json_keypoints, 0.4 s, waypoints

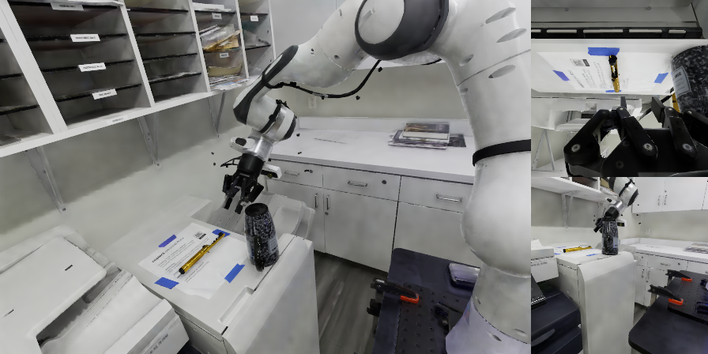R 613 -83 108, 11 74 -66, -99 12 -4, 43. Camera 174 403 518, 48 -75 -45, -87 -48 -12
{"arm": {"points": [599.9, -171.9, 187.4, 644.8, -86.5, 109.3, 582.1, -79.1, 106.9]}}

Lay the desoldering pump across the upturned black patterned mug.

{"arm": {"points": [658.6, -77.0, 213.4, 695.0, -41.4, 100.2, 631.9, -36.3, 99.3]}}
